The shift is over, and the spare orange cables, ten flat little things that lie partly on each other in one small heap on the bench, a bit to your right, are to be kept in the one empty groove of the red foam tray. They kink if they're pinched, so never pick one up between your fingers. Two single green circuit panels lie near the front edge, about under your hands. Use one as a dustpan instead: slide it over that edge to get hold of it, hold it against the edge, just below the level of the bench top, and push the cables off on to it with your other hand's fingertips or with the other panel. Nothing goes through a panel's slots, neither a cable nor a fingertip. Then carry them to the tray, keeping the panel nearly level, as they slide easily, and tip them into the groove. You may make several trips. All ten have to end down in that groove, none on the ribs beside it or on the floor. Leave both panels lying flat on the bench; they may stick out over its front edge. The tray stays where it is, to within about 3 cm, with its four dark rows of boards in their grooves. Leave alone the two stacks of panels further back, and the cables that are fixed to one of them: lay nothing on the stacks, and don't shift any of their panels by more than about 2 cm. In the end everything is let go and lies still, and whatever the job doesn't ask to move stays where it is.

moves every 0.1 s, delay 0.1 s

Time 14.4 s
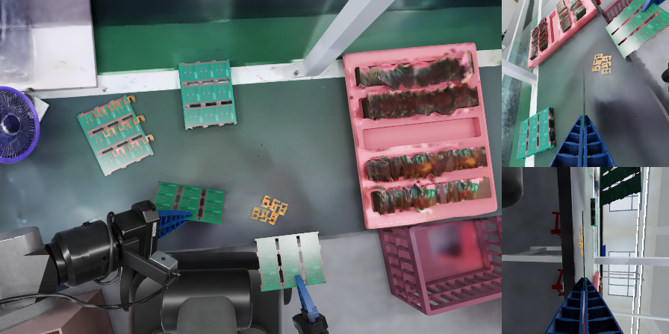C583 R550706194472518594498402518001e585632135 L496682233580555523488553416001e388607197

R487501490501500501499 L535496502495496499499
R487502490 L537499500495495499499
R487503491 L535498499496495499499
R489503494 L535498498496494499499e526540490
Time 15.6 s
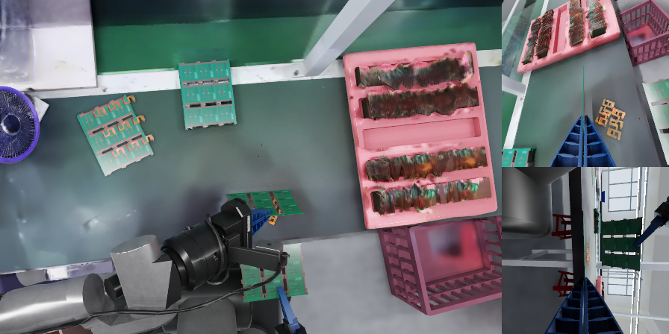C583 R542710188473517595498401517001e573638136 L532683234574560530507538408001e419643192

R495503500 L511509502
R496503500 L510507501500499500499
R497502501501500500499 L508505500e510506492
R497502501 L506505499
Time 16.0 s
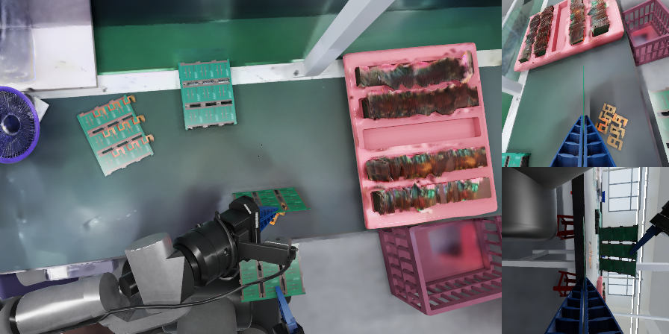C583 R541711188473517595498401517001e570639137 L536686234573560531508538408001e424645191

R497501501 L504505500
R497501500 L504503501
R498501500 L504503501
R497501500 L504504501
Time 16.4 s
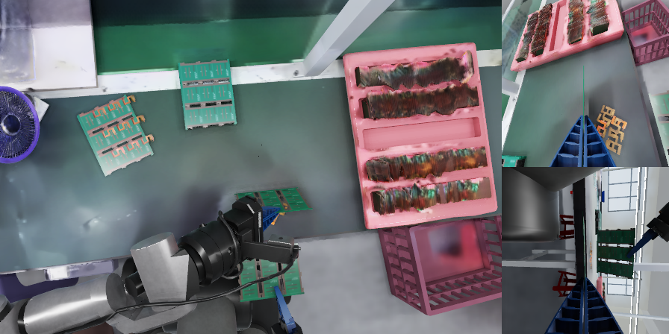C583 R540712188473516595498401516001e568640138 L537688235573561531509537408001e425646189

R498501501 L504504500e506504492
R498501501 L503501499e505504491
Re495504505
hold
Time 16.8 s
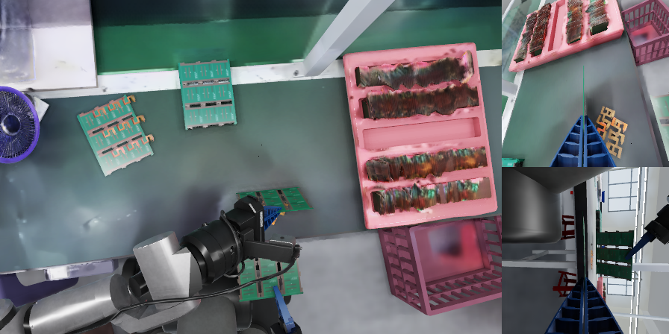C583 R540712188473516595498401516001e567641139 L538689235573560531508538408001e427647187

R498499500
hold
Re496502502
Re496502502
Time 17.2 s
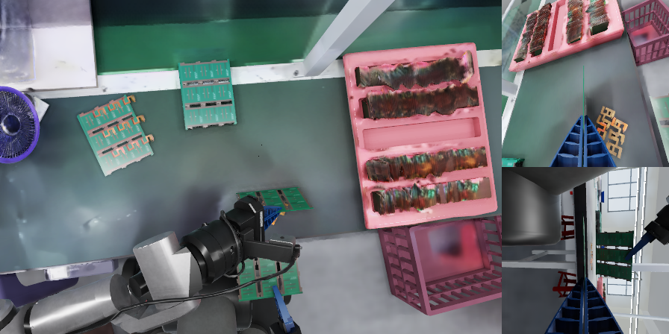C583 R539712188472516595498401516001e567641139 L538689235573560531508538408001e427647187

Re496502502
Re496502502
Re496502502
Re496502502
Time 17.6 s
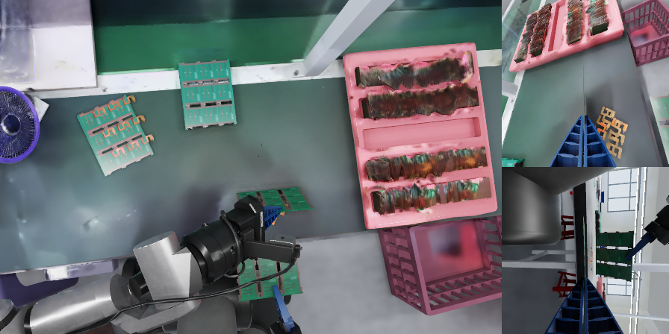C583 R539712188473516595498401516001e567641139 L538689235573560531508538408001e426647189

Re496502502
R499500502e497502502 L499502501499503500499
R497500503e498501502 L497503501499507500499
R498500504e499501502 L494506504501509500499
R499500503 L494507502501511500499
R500500503 L495510501501507501499
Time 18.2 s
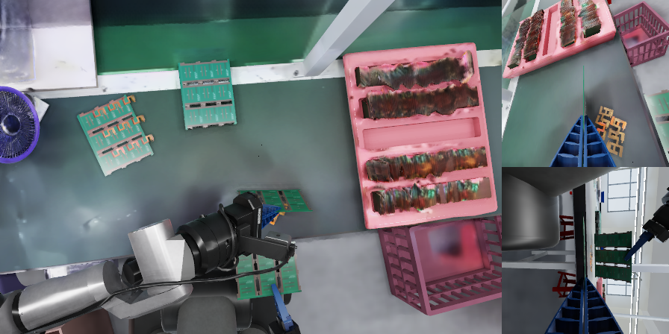C583 R539712189472516595498401516001e568641139 L537691234577560521497537407001e423644194

R500500502 L497510501
L500506489497499501499
Re497502503 L499504482494498501499
Re497502503 L499503480493498501499
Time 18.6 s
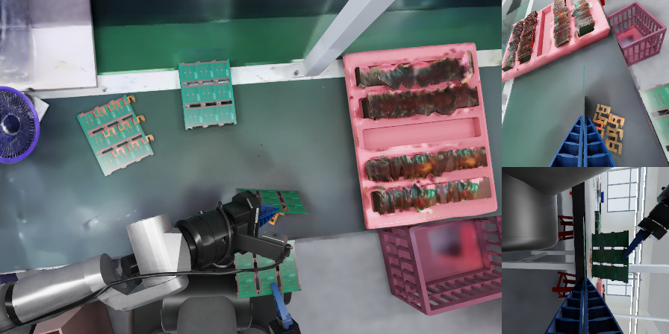C583 R539712190473516595498401516001e568640139 L537692232577560520497535406001e422643196

Re496502503 L498503488496499501499
Re496502503 L498503490497499501499
Re496502503 L498503490496499501499
Re496502503 L499503490496499501499
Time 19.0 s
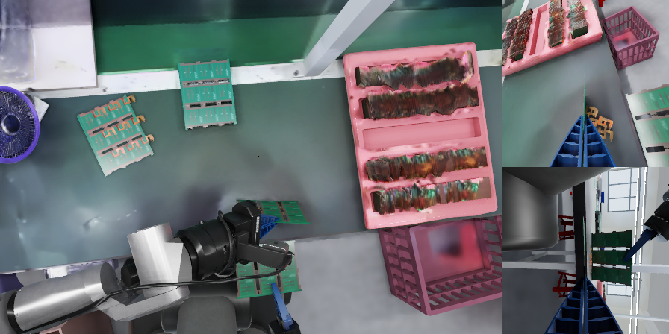C583 R539712190473516595498401516001e569640139 L537691228577561518499530405001e422644193

Re496502503 L499503491497499501499
Re496502502 L498503492497500501499
Re496502502 L498504492497500501499
Re496502502 L498504493e501503492
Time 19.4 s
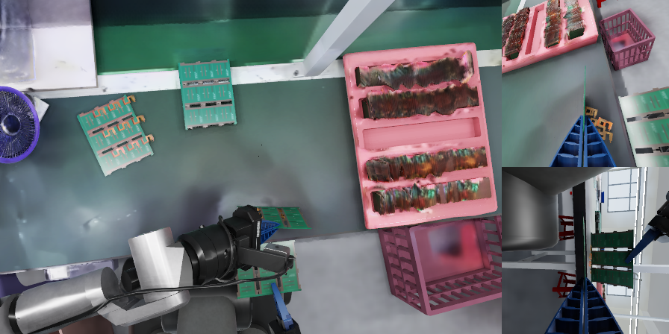C583 R539712190472516595498401516001e569641139 L537691226577562517499527404001e423645191

Re496502502 L498503492497499501499e502503491
Re496502502 L498503493497499501499
Re496502502 L498504496
Re496502502 L498504498
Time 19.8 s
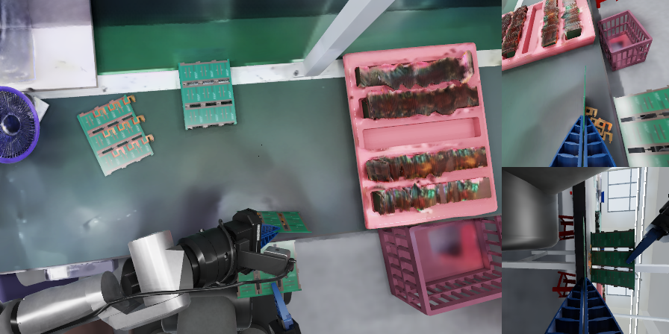C583 R539712190473516595498401516001e569641139 L537691224577562516500525403001e423645189

Re496502502 L498504498
Re496502502 L498504498
Re496502502 L498504498
Re496502502 L499504498
Re496502502 L499503499
Re496502502 L499503499
Re496502502 L498503499
Re496502502 L498503499
Re496502502 L499503499
Re496502502 L499503499
Re496502502 L499503499
Re496502503 L498503494
Re496502503 L498503490499501501499
Re496502503 L498502484497502501499
Re496502503 L498502480497503501499
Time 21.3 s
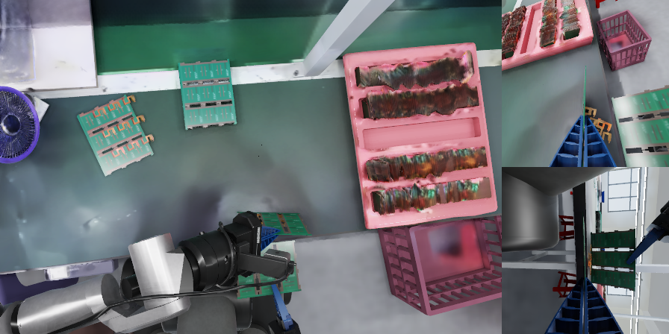C583 R539712190473516595498401516001e569641139 L537691221577563515499524403002e423645188

Re496502503 L498501479497503500499
Re496502502 L498501479497503500499
Re496502502 L498501480497503500499
Re496502502 L498500480498503500498
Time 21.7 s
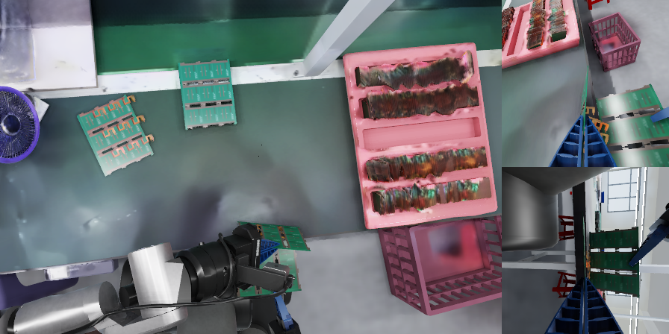C583 R539712190472516595498401516001e569641139 L537691215577563510496521402002e422645187

Re496502502 L498500482498502500498
Re496502502 L498499485
Re496502502 L498499487498500500498
Re496502502 L497498487
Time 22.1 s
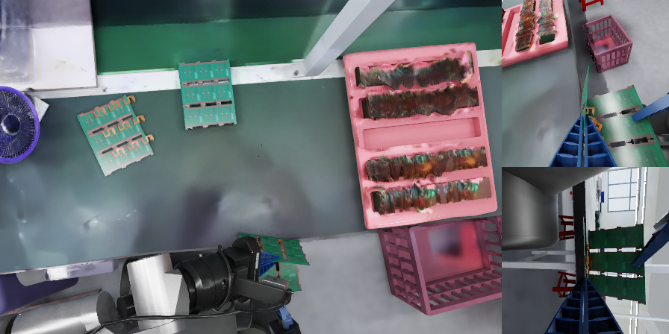C583 R539712190473516595498401516001e569641139 L536691208577563507494518402002e420645184

Re496502502 L498496492
Re496502502 L499493498
Re496502502 L498488507
Re496502502 L497484513e498498506
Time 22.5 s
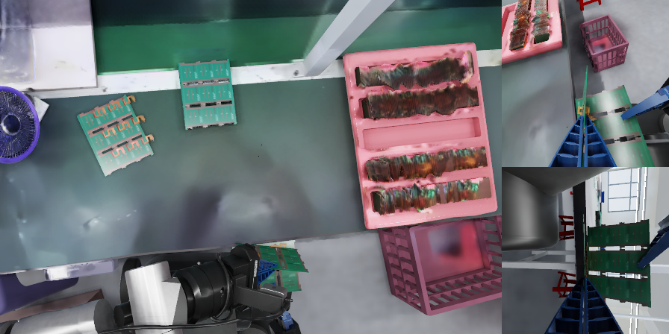C583 R539712190473516595498401516001e569641139 L535690205577564505493516401001e419645183

Re496502502 L495480524e497496513
Re496502502 L493477530
Re496502502 L493479530
Re496502502 L495482525502500500499
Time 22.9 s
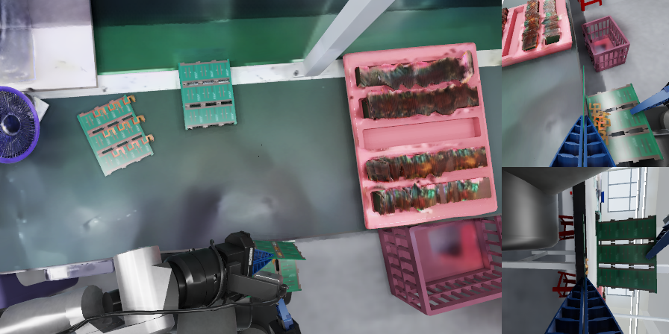C583 R539712190473516595498401516001e569641139 L532683214577564505493516401001e418643188

Re496502502 L498488515
Re496502502 L501492508
Re496502502 L502496503
Re496502502 L502496503
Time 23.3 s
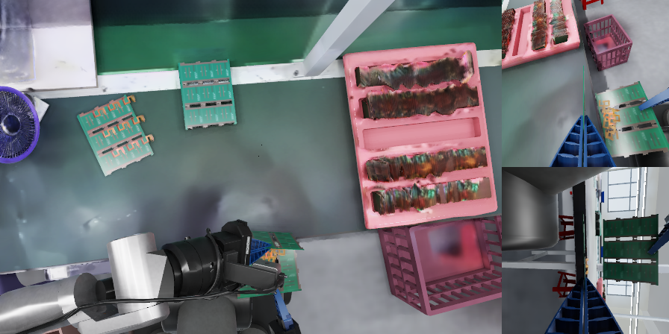C583 R539712190473516595498401516001e569641139 L531682217576565505493516402001e417642192

Re496502502 L502495502
Re496502502 L502495502
Re496502502 L502496502
Re496502502 L501498502
Re496502502 L501499502
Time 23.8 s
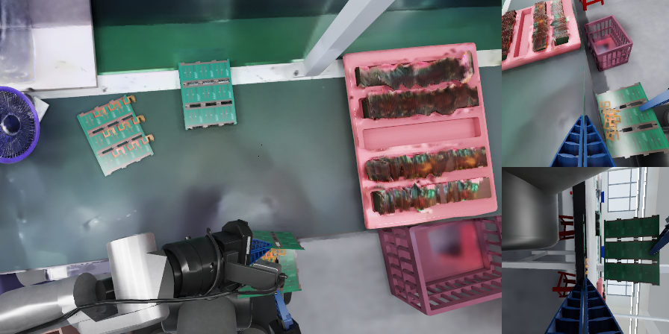C583 R539712190473516595498401516001e569641139 L531681217577564506493517402001e417642192

Re496502502
Re496502502
Re496502502
Re496502502
R500499499501500500499e496502502 L493500500502500500499
R500497498502500500499e495502502 L486500500505500500499
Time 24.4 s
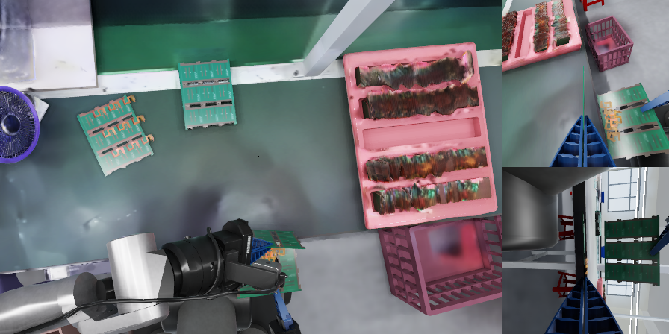C583 R539712190473515595498401515001e569640139 L531680218577563507493518402001e415641191

R502489498503500500499 L477502499507499500499
R504481499504500501499 L474502498507499500499
R507476500504500501499 L471502498507499500499
R508475502504500500499 L471501499508500499499
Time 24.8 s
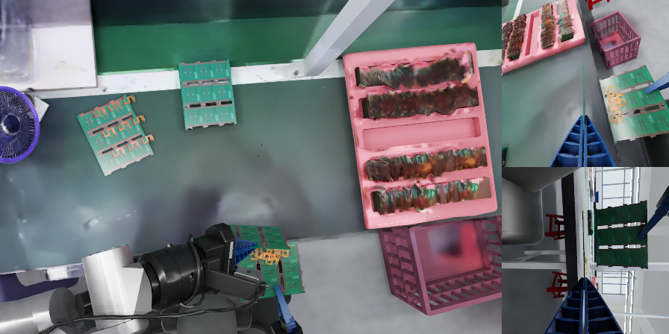C583 R540706190473511596499401511001e572639138 L522680218577562513494528404001e408638186

R515477510503500501499 L473502498507500500499
R521481518 L474503498506499501499e480483479
R519486517501500500499 L482501498505499500499
R518488517 L482502498505499500499
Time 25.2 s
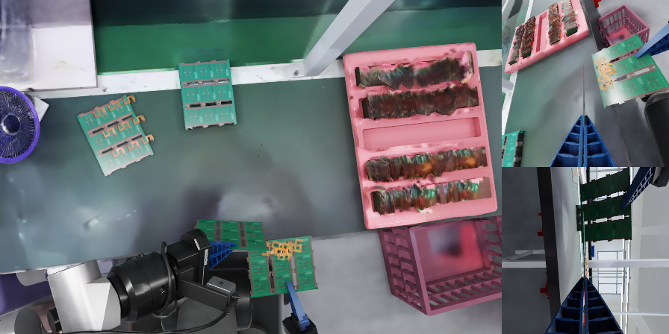C583 R546697196472507596500400507001e585632136 L512681218577560521495539408001e398630178

R521488521 L480502498506500500499
R521489520 L481504498504500500499
R520489519 L481504497505499500499
R522488522 L479504497507499500499
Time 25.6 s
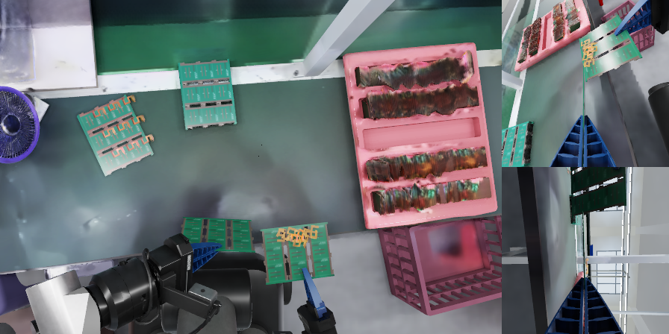C583 R553693204472507596500400508001e594628138 L505681218578557526496547412001e393624172

R521489520 L481505496505499501499
R521490519 L482506496505499501499
R524491521 L481505496507499500499
R523492520 L482507495505499501499
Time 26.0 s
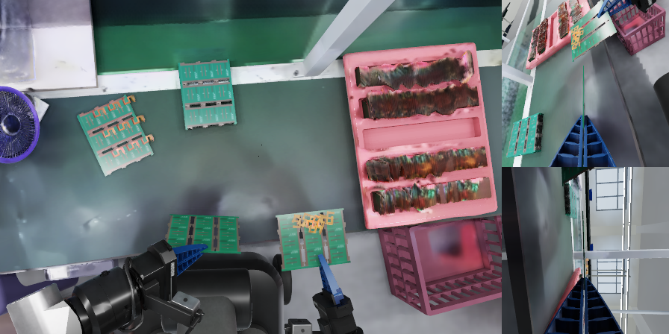C583 R561690211472508596500400508001e600624140 L499681217578554532496555416001e390619167

R523493519 L484507495505499501499
R526494520 L483506496507499500499
R524495518 L484507495505499500499
R525496517500499499499 L485508494505498501499
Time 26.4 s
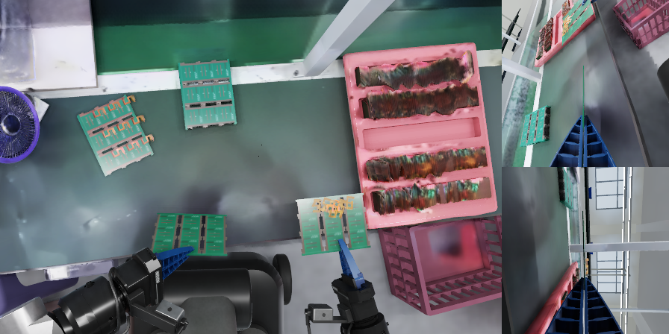C583 R572687220472507596500400508001e607620145 L492684216577550538498563422001e389614160

R529497518 L485508494506498501499e502495480
R527497516 L487508494505498500499
R527499515 L487508495505498500499
R531500516499500499499 L486508494506499500499
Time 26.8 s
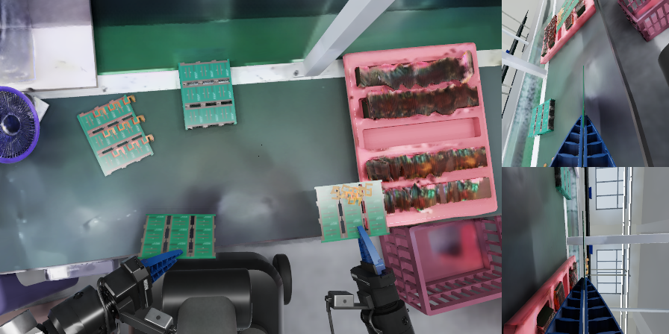C583 R582686226471508595500400509001e611618149 L487686214576547545499570429001e390612153

R528500515 L488508494505499500499
R527500515 L489509494505498501499
R531500516499499500499 L488509494507498500499
R529499515 L489508494505498500499e501500498
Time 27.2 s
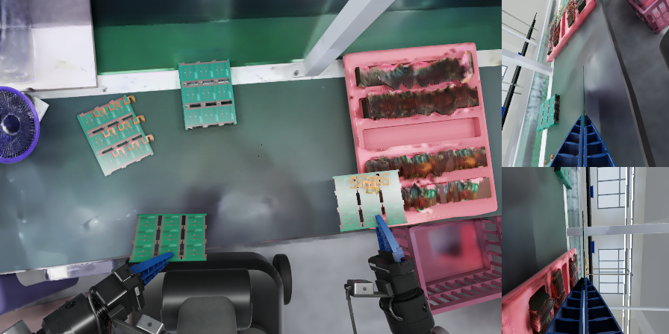C583 R593686232471510595500401510001e614616154 L482689212576542551500577436001e391612149

R528499515 L489509494505498501499e500500501
R530500517 L490509492505499500499
R528499515 L491509493505499500499
R527499515500499498499 L491509492505499500499
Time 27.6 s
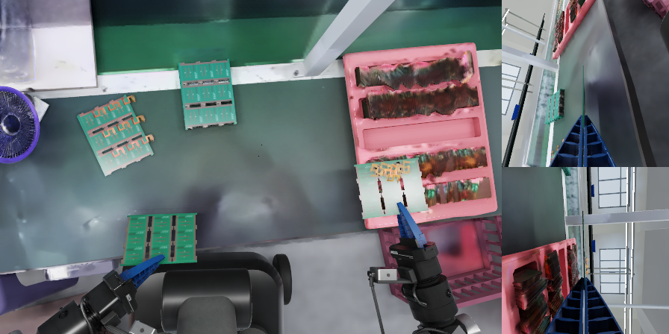C583 R603686238470510595500401510001e615617158 L478691211574538555501582442001e392613148

R530500516 L490510492506498500499
R528499515 L491510492505498500499
R525499514500500499499 L492509492505499500499
R523500513 L492508493505499500499e503506502
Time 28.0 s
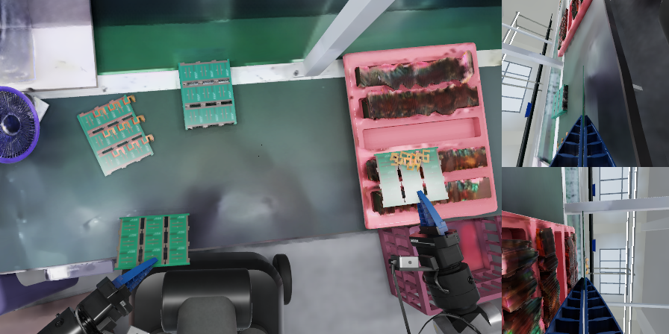C583 R615686244470511595499401511001e615619164 L474695209573532561502587451001e394615146

R523499513 L493508493504499500499e502506503
R517500510 L496505495503499500499
R512504507498500499499 L495506495504499500499
R509507505496499499499 L494506495504499500499
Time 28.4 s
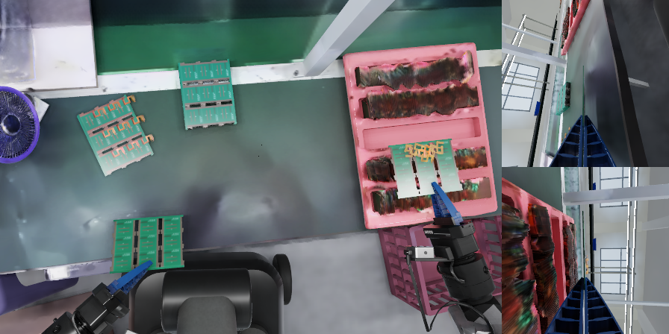C583 R622687248470512595499401513001e614622169 L471697207572528564503590458001e396618146

R508506505497499500499 L494507494503499500499
R508504505498500499499 L495505496503499500499
R504504503 L497504496502500500499e501505506
R502505501498500500499 L497503497502500500499e500505507
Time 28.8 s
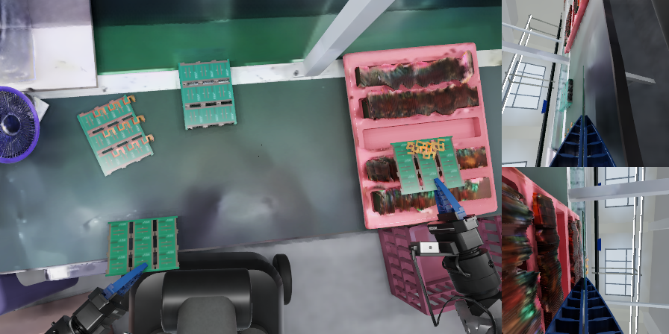C583 R625689250469516594498401516001e613623171 L469699206571525566503592462001e398620145

R501505501498500500499 L497504497502500500499
R500505501498500500499 L496505497502500500499
R500504501498500499499 L498503497502500500499
R500504500498500499499 L498503497502500500499
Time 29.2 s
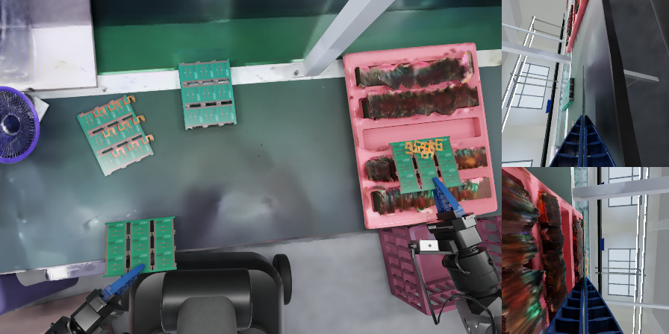C583 R625691250469519593497402519001e613623172 L467700205570523567503594465001e398621146

R501502499 L499502497
R501501499 L500501498
L501500498
L501500498
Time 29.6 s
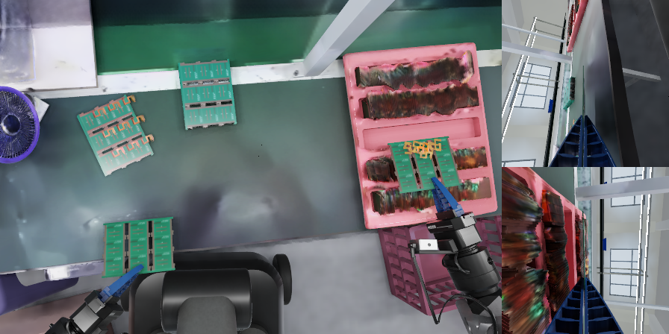C583 R625692250469520593497402520001e613622172 L466701205570522568503594466001e399623146

L501500498
L501500498
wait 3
R500502501497500500499 L499504499501500500499
R500504502495500500499 L498507499502500500499
R500504503492500499499 L496512499503500500499
R500506503490500499499 L495514499504500500499
